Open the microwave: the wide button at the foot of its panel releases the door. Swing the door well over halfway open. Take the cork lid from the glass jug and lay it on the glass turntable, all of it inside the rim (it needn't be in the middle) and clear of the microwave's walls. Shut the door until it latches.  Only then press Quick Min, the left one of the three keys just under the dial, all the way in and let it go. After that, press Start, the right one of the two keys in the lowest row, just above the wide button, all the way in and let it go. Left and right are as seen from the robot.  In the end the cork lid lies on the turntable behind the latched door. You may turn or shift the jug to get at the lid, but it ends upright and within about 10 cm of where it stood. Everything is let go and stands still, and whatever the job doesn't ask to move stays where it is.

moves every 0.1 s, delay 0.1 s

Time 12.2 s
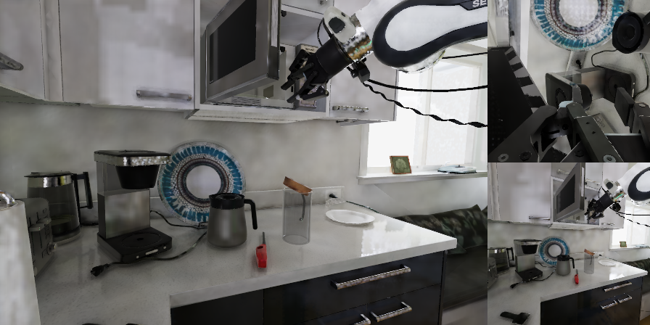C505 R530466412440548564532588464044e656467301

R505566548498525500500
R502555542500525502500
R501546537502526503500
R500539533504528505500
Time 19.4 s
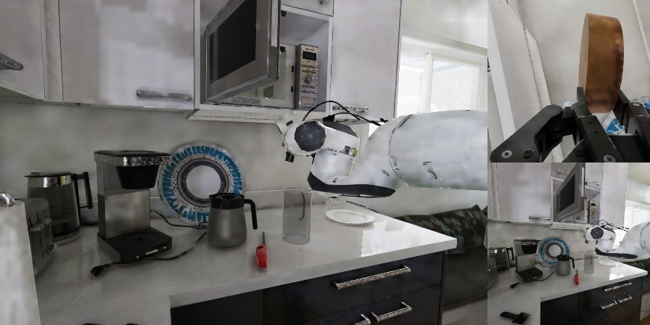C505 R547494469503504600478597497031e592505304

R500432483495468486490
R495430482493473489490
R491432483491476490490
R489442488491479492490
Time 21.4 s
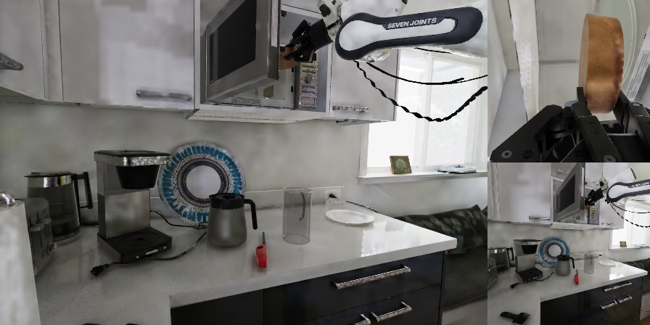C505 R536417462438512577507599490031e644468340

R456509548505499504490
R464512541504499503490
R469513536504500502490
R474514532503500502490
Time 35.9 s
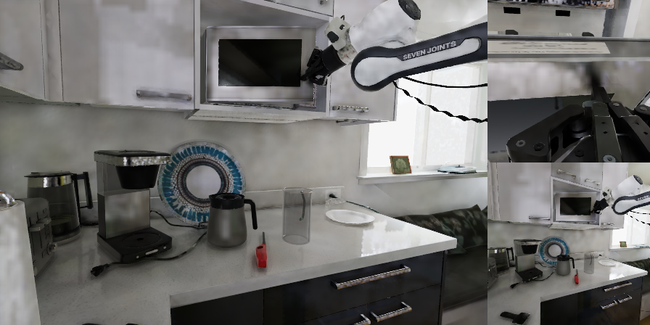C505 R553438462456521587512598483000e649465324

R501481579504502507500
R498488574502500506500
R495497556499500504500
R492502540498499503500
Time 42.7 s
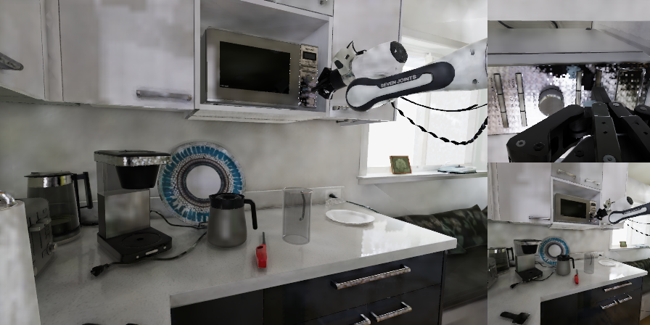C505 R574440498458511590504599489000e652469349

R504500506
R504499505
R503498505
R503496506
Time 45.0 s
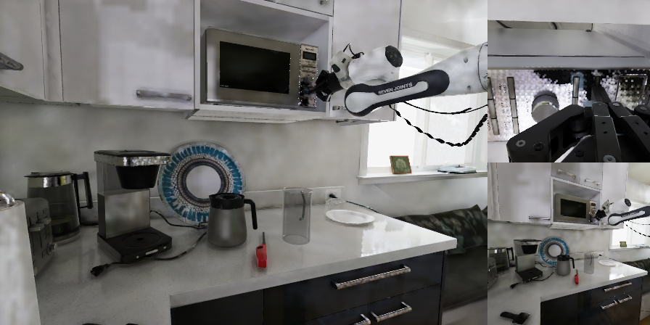C505 R573441502458511590505599491000e652471352

R521496458498501500540
R526497444497502497540
R529500434496504495540
R531504437495505494540
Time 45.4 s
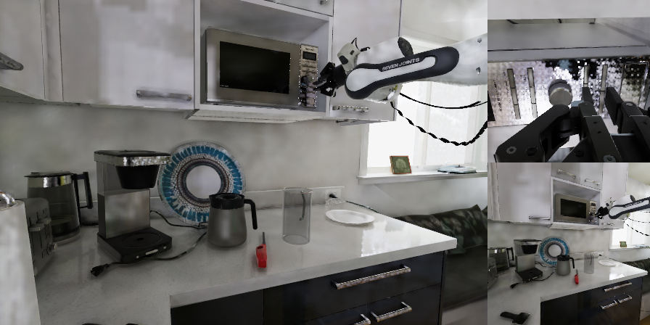C505 R574436493454511588503599489026e651468343

R534505443495506495540
R532508461496506496540
R529511477497505498539
R524513488498505499530
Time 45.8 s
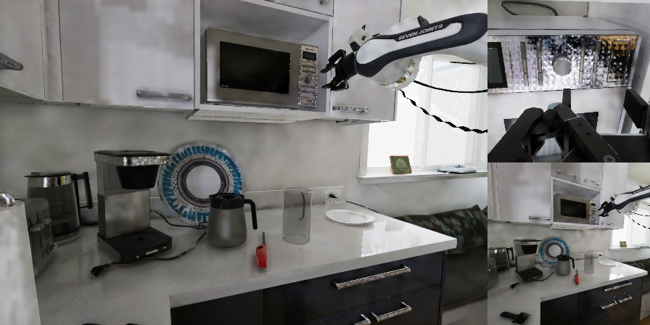C505 R577434479455516588507599486063e649465327

R520512494499504500521
R518510495499504500512
R517507495499504500500
R514504494500503500500
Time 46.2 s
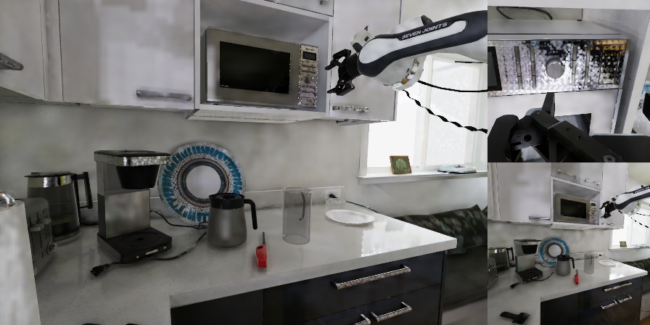C505 R580436478457518588507598484088e649465324

R510503494
R506503496
R502502499
hold
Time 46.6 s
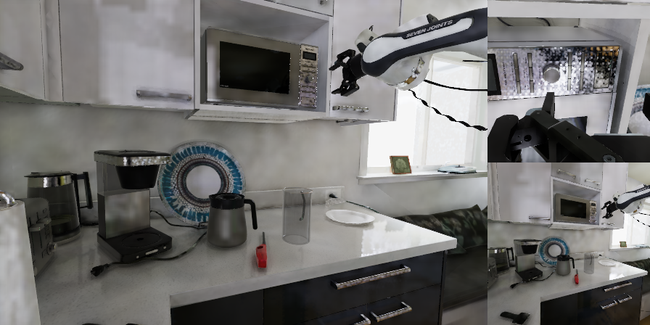C505 R583437476459518589507598483088e648465321

R499499503
R499498503
R499498503
R499498503
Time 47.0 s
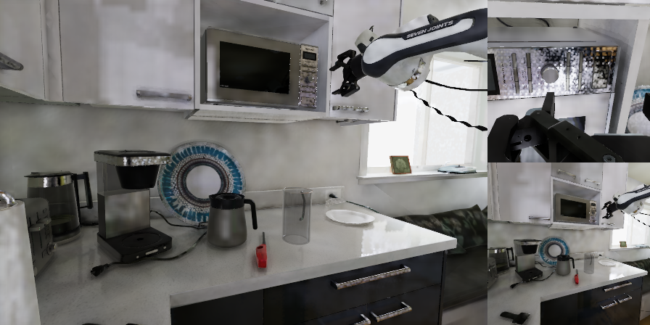C505 R583437476459518589507598484088e648465320

R499499503
R498499503
R498499503
R498498502
R498498501
R498497501
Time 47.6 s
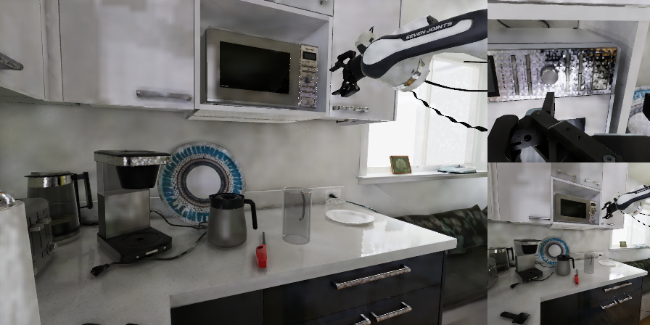C505 R583438477459518590507598484088e648465321

R498497500
R498497500
R498499500
hold
hold
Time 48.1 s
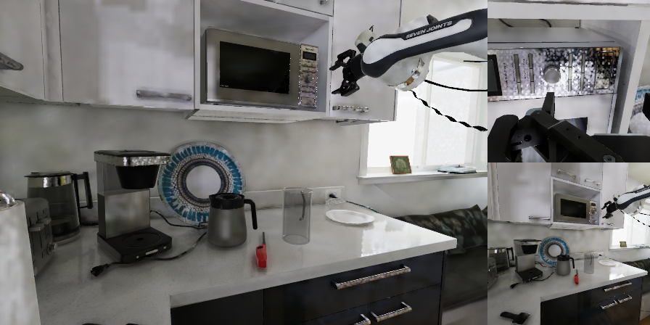C505 R583437477459517590507599484088e648465321

hold
hold
hold
hold
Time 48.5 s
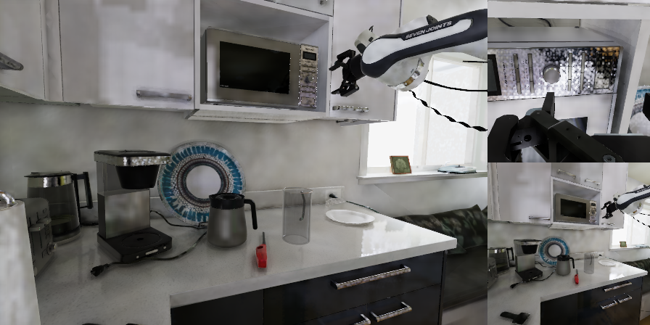C505 R583437477459517589507598484088e648465321

hold
hold
hold
hold
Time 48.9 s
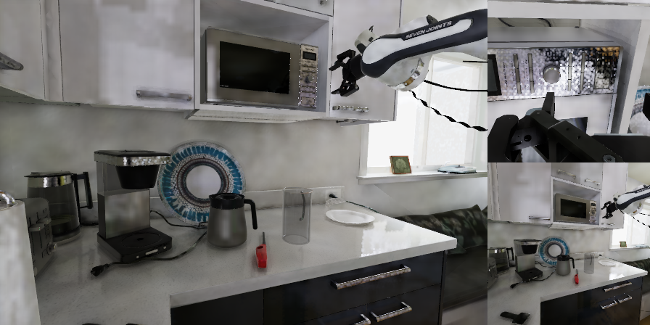C505 R583437477459517589507598484088e648465321

hold
hold
hold
hold
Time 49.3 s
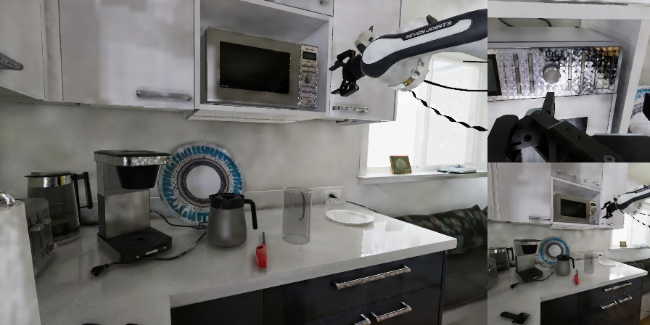C505 R583437477459517589507598484088e648465321

done
